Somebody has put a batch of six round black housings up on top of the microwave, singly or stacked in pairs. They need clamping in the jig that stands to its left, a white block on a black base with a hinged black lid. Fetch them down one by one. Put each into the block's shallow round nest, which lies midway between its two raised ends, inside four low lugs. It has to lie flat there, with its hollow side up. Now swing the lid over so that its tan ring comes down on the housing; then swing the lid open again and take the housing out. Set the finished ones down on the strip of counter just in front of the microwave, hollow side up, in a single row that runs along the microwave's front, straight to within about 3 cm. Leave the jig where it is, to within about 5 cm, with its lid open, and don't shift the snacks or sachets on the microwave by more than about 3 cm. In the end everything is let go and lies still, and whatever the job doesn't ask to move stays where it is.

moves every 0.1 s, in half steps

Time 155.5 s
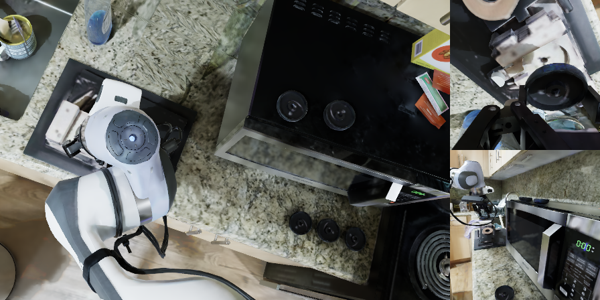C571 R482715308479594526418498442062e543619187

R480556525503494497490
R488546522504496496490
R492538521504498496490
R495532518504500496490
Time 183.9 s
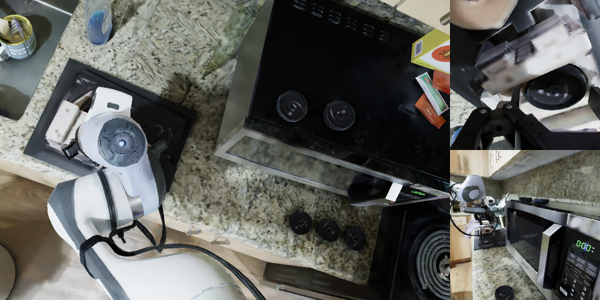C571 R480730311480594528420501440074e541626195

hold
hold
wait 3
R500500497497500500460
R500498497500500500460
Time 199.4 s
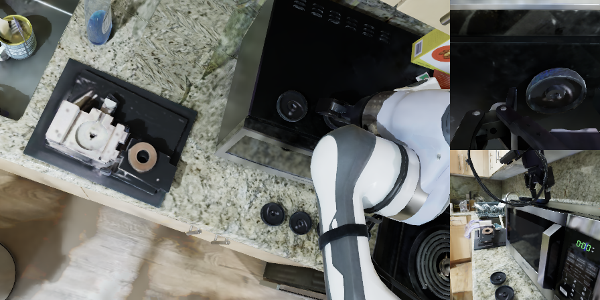C571 R602675313509594533403501525082e565611175

R501504513
R500502508
R500498506
R498496504
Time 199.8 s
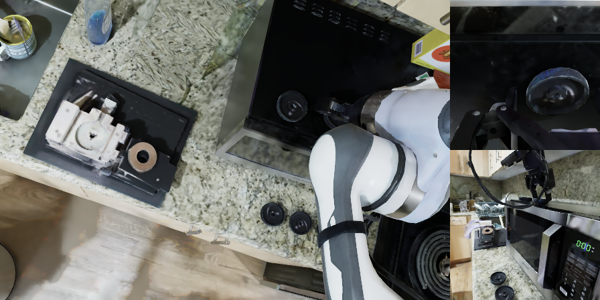C571 R602676314509594533403501526082e565612176

R498494504
R500496503
hold
hold
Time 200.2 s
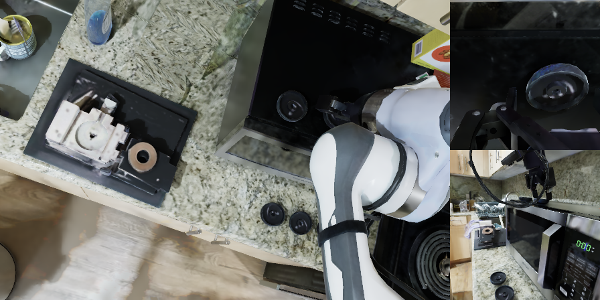C571 R602675314510594534403501526082e565612176

hold
hold
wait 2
R497500497499498501460
R497500497499498501460
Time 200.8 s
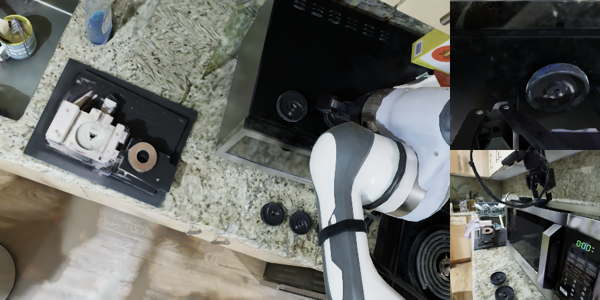C571 R602675314510594534403501526074e565612176

R497500497499498501460
R499500499499498501460
R499500499499498501460
R500500500500498500460
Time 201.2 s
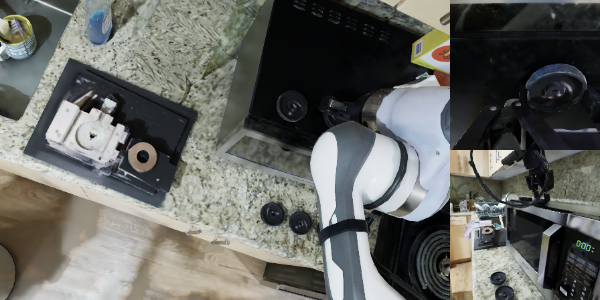C571 R602675314509594533403500526061e565612176

R500500500500498500460
hold
hold
hold
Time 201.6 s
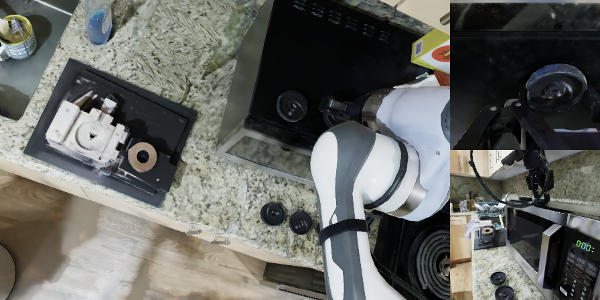C571 R602675314509594533403500525061e565612176

hold
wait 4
R502484496
R500468492
R496444484
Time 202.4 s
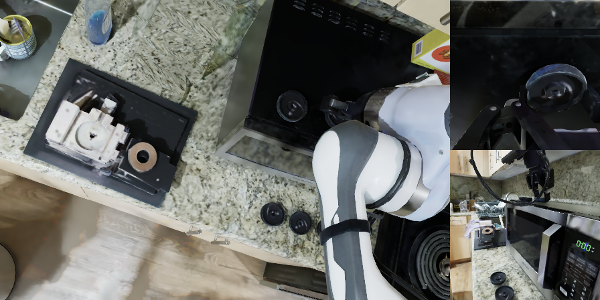C571 R602673314509594533403500525061e565612176

R493424479
R458424471500496500490
R424432467500490500490
R376458466500482500490
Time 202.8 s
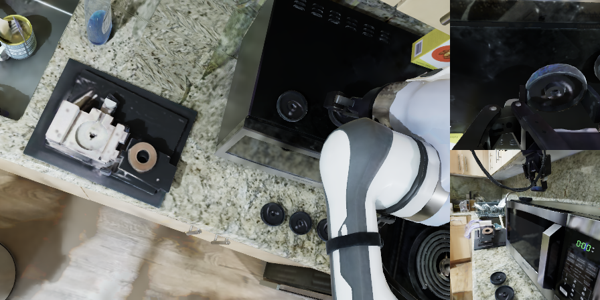C571 R596663312507594534402499522061e563610173

R344478467499478499490
R327496464499474499490
R325504459497476497490
R331506457499476496490
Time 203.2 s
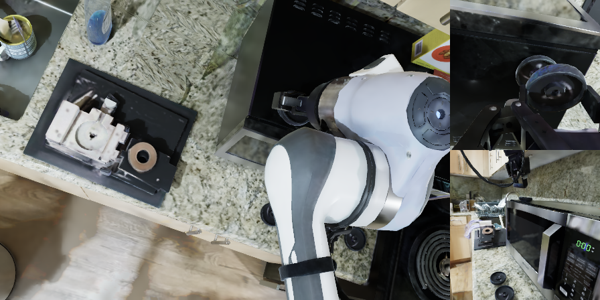C571 R569661310501594534400498507061e559608169

R337504457500478497490
R341506458502478496490
R344508461502480496490
R348524468503478494490
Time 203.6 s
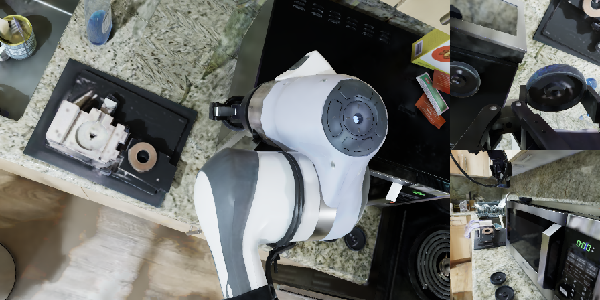C571 R542662306495595532400498491061e555607166

R353538477504478496490
R364560489506476494490
R374576496506474494490
R387594506507474496490
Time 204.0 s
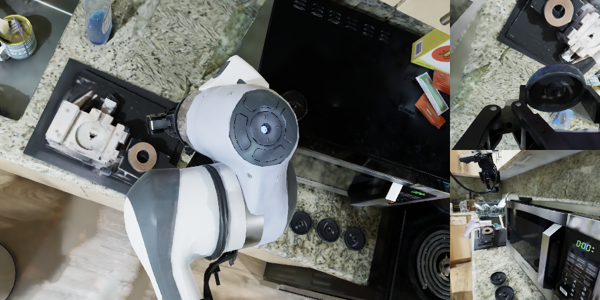C571 R519670304490594531403497477061e552608166

R396606513507472496490
R403614518507470496490
R406616521507468496490
R403616520507468496490
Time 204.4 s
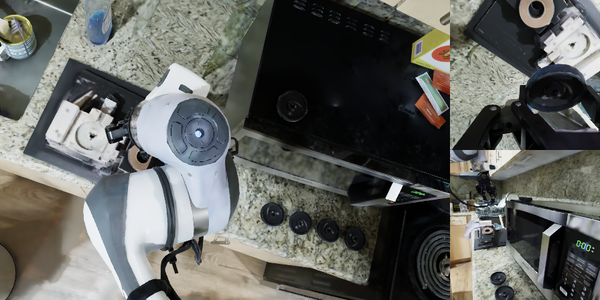C571 R503687306485594530408498462061e549610173

R402616522507468499490
R401612520507468499490
R402610522509468497490
R417602521506474497490
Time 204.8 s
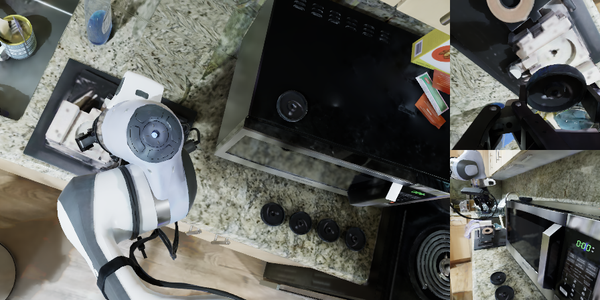C571 R488705308479594528415497448061e546616183

R432594521506480497490
R454578522506486494490
R470566521506490494490
R480552517504494493490
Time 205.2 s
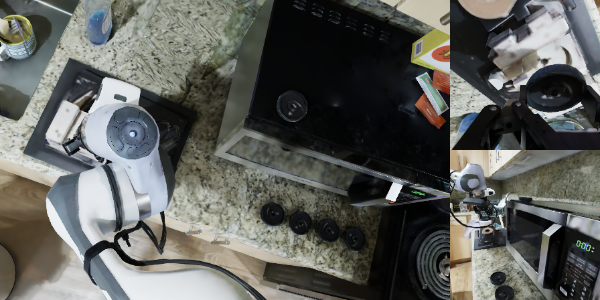C571 R481718309478594525419497442061e543621190

R486544514504496493490
R490534513504496493490
R491530511506498494490
R494518511506500494490
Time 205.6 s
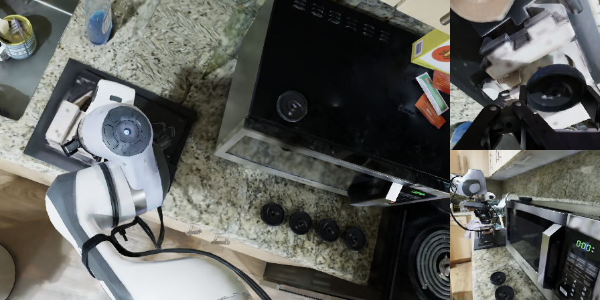C571 R480724309478595524419497441061e543624193

R496508510507500496490
R497502508507500496490
R498498507507500496490
R498498507506500494490
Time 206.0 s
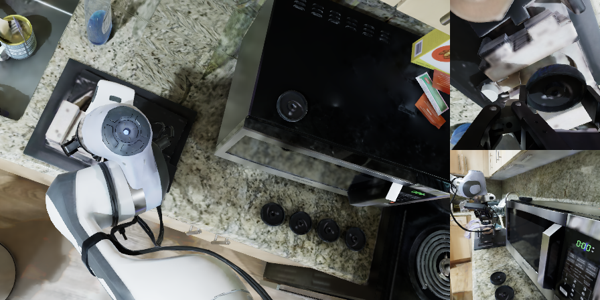C571 R480725310478595524420497441061e542624194

R498498507506500494490
R498498504504500496490
hold
hold
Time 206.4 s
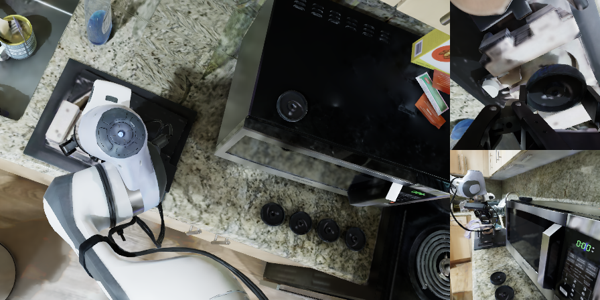C571 R479724310480594526420499440061e542624194

hold
hold
hold
hold
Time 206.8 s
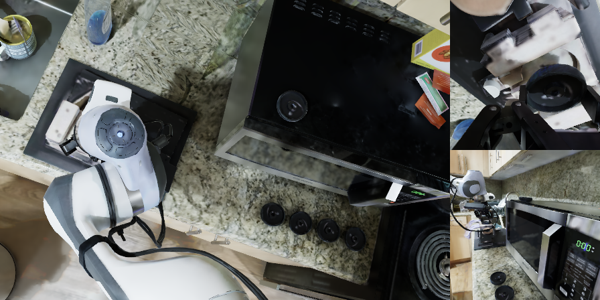C571 R480724311480594526420500440061e542625194

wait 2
R500508500
R501516501497500497490
R501522501
R501524501496500496490
R499520501
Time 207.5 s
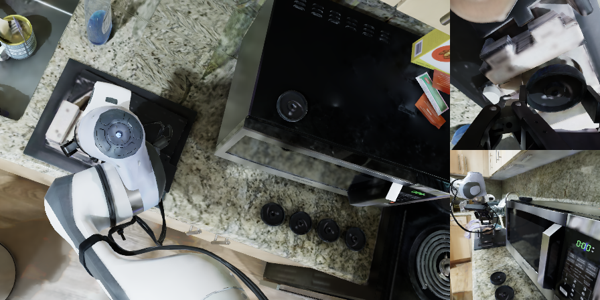C571 R480727310482595525420500441061e541625194

R497516503
R497514503
R498512504496500498490
R498508504
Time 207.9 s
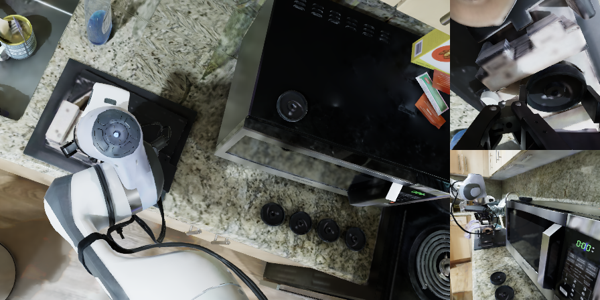C571 R480729310482595525420500441061e541626195

R498504504
hold
hold
hold
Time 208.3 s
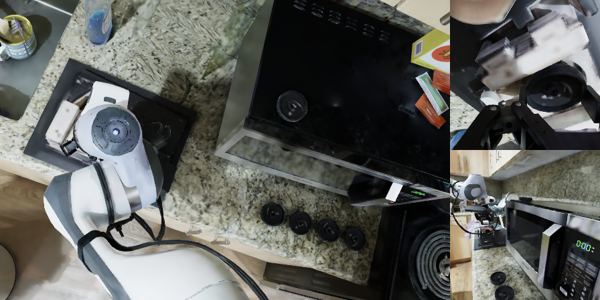C571 R480730311482595524420500441061e541627196

hold
hold
hold
hold
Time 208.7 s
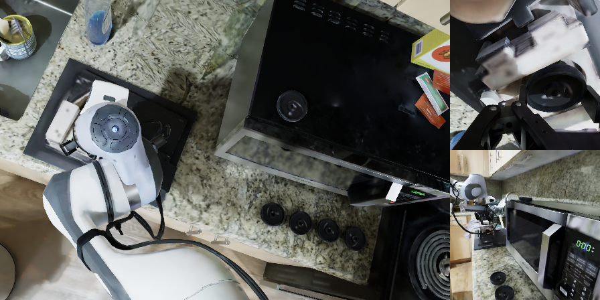C571 R480730311483596523420500441061e540627196

hold
hold
R501500499500500500514
R501500499500500500513
R501500499500500500513
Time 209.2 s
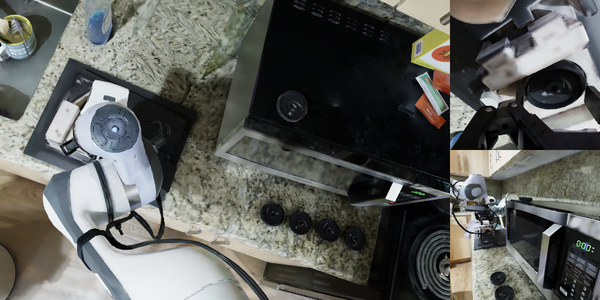C571 R480730311483596523420500441071e540627196

R501500499500500500507
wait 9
R500484500
R500468500
R501444499
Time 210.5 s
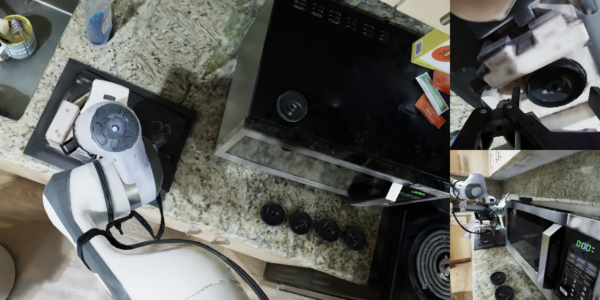C571 R480729311483596523420500441074e540627196

R500424497
R510420473509494486500
R521426450518488475500
R531444420526482461500
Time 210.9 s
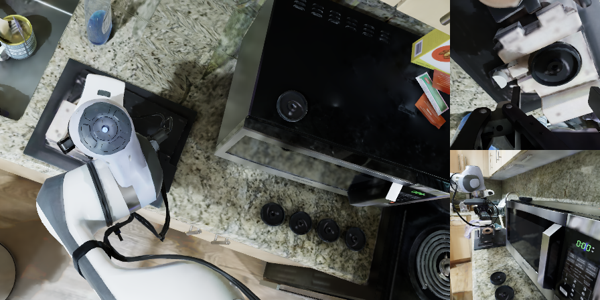C571 R481718310490595528422510438074e541622190

R540460398529478453500
R551478391534476451500
R558490390535474450500
R567506397535474453500
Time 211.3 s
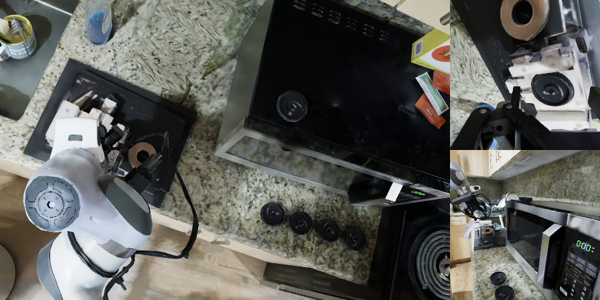C571 R488715298513589544438542434074e540614178

R572518401535472453500
R571526407534472454500
R568530410534472454500
R564536428531472454500
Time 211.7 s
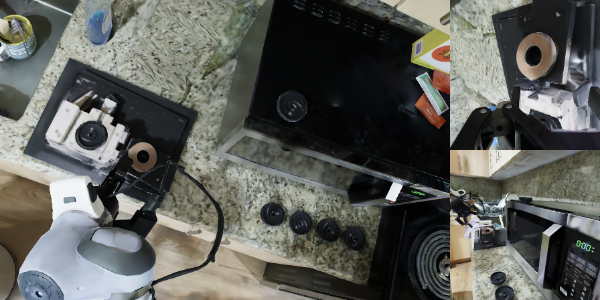C571 R499720287528573563463568437074e541610169

R565538443531474451500
R557542473528476457500
R548546495525480462500
R534544512516486476500
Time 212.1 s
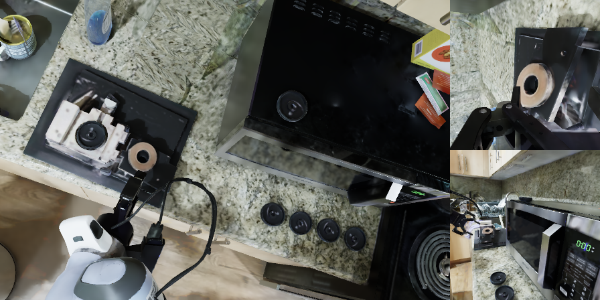C571 R508725284534555577487583446074e541610168

R521546522509492486500
R509540524502496493500
R502532523
R495522518
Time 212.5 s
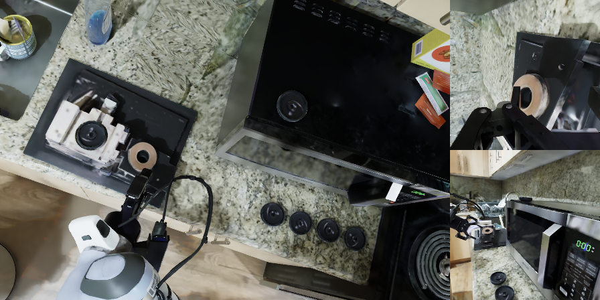C571 R512730286535551578492585448074e539612172

R493514513
R493510507
R493508504
R494508503
R494510503
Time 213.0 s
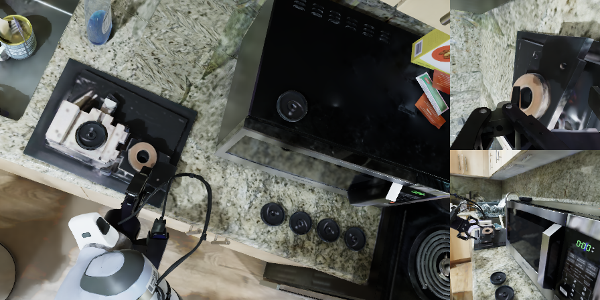C571 R511731287535551579492585448074e539612173

R494510503
R494508503
R496504501
R497502500
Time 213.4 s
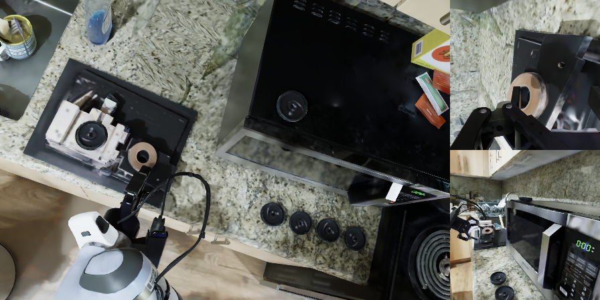C571 R511732288535551578493585448074e538613174

hold
hold
hold
hold
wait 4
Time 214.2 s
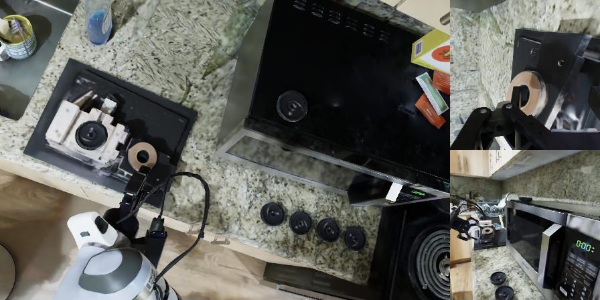C571 R511732288535551578493585448074e538613174

R503506503501500501483
R504514507501500501483
R507514516500500500486
R511514523
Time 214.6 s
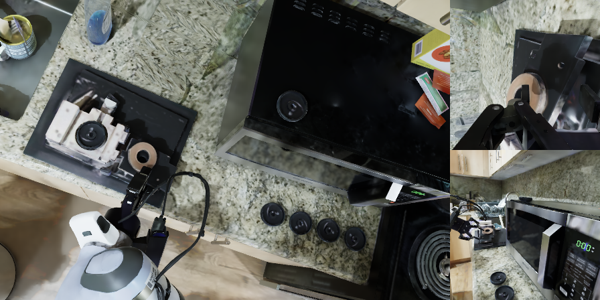C571 R512733288534551579492585448057e538613175

R511510531
R511508534
R509492527495494491500
R508476520489486480500
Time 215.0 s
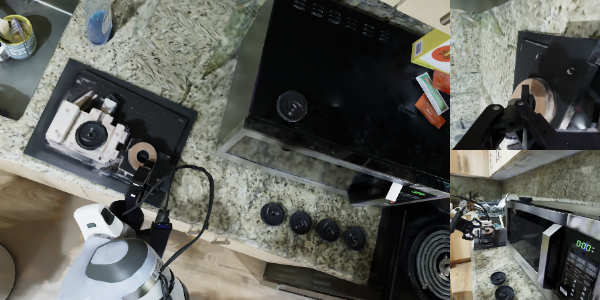C571 R513733292534551579494585447057e538614177

R507452510482478467500
R508428506480474459500
R503400506478470451500
R496380507476466446500
